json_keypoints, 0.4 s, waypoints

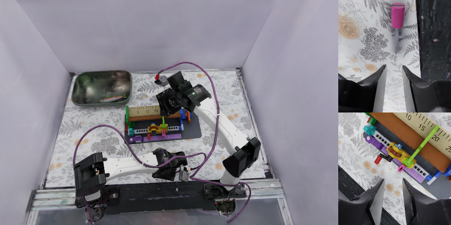R 319 -26 249, 31 55 -77, 63 -73 -27, 31. L 95 11 53, 1 -5 -100, -97 23 -2, 25. Camera -81 -27 966, 48 -3 -88, -4 -100 1
{"right": {"points": [281.8, -92.6, 342.1, 302.9, -7.7, 256.2, 335.2, -45.1, 242.4]}, "left": {"points": [94.5, 16.1, 173.2, 73.1, 15.8, 53.0, 117.2, 5.5, 53.7]}}

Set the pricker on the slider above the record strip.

{"right": {"points": [277.8, -94.1, 351.4, 295.5, -6.0, 267.6, 329.1, -42.8, 252.3]}, "left": {"points": [91.5, 9.8, 176.8, 66.0, 6.5, 57.4, 110.2, -5.1, 57.0]}}
